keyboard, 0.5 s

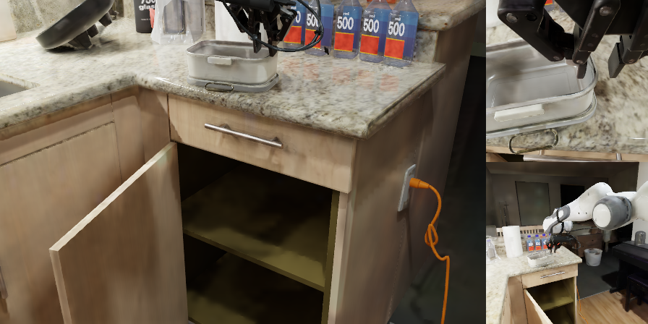R 44 235 1008, 11 93 36, 87 9 -49, 30. Camera 328, 0 43 90, 100 0 0

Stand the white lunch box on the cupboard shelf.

> f10 x1
